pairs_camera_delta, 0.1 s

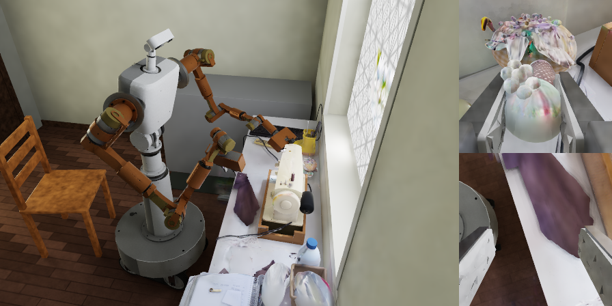R 5 80 1504, 19 55 82, 88 27 -39, 42. L 367 1 1863, 68 70 -22, -65 43 -63, 19. Camera 1163, 0 -83 -56

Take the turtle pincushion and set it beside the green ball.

R: position x=+0 y=-2 z=+2 rotation rx=+0.1 ry=-0.3 rz=-0.3 grip=-1 | L: position x=+0 y=+11 z=+8 rotation rx=+0.0 ry=+0.0 rz=+0.0 grip=-12
